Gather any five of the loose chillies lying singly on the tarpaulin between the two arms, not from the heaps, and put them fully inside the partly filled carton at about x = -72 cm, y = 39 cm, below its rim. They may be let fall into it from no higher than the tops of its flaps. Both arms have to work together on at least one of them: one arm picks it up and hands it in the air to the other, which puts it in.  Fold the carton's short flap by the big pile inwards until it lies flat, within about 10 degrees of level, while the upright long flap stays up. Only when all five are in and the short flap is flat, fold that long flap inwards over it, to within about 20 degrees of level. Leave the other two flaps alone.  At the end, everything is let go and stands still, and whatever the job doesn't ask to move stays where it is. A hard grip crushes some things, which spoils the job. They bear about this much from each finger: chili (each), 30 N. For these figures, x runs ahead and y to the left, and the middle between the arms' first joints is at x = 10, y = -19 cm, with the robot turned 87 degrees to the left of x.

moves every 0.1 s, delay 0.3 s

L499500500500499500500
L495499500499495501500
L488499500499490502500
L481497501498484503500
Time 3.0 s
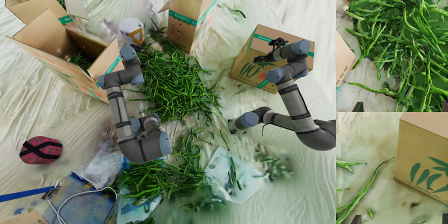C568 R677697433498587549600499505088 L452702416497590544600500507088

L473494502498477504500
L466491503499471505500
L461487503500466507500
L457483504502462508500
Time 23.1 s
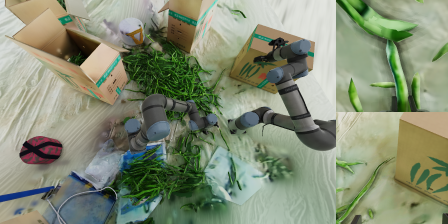C568 R677697433498587549600499505088 L583799326500600500546500411015

L498475499
L500473500
L500478500
L501484500
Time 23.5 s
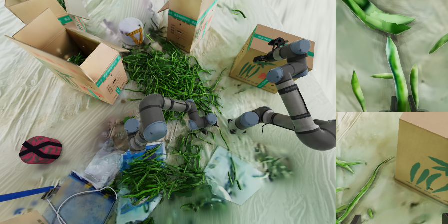C568 R677697433498587549600499505088 L582795325500600500546500411015

L501489500
L501493500
L501495500
L502496501
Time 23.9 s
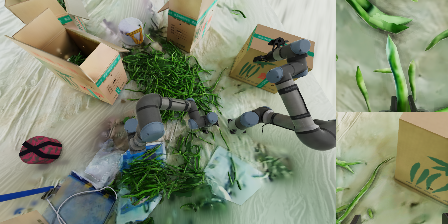C568 R677697433498587549600499505088 L581791325500600500546500411015

L502497501
L501498501
hold
hold
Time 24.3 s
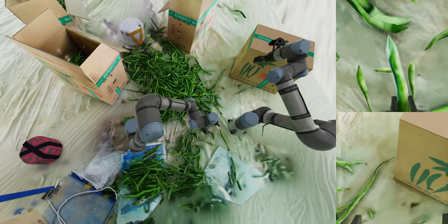C568 R677697433498587549600499505088 L582790325500600500546500411015

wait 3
L501499504500499500500
L503496515500495500500
L506490535501490500500
L510483559502483500500
L510476586502475499500
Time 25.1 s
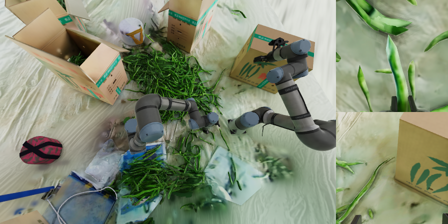C568 R677697433498587549600499505088 L582789326500600500547500412015

L508468613503468499500
L501461640504461498500
L498468615503468499500
L488462632504463499500
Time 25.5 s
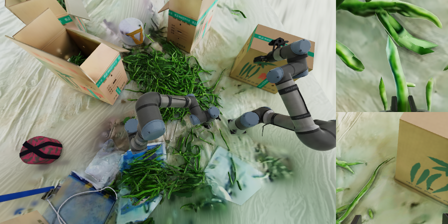C568 R677697433498587549600499505088 L584784341501600502560501420015

L488472598503473499500
L475463623503466499500
L478472594502474499500
L460461625503464499500
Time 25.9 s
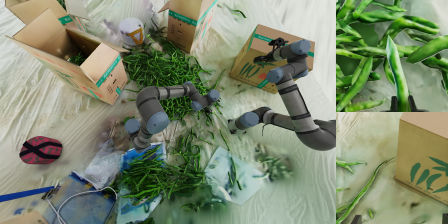C568 R677697433498587549600499505088 L584776371501600505581502441015

L466469597503472499500
L444457628504462499500
L453467599503471499500
L426454629504460499500
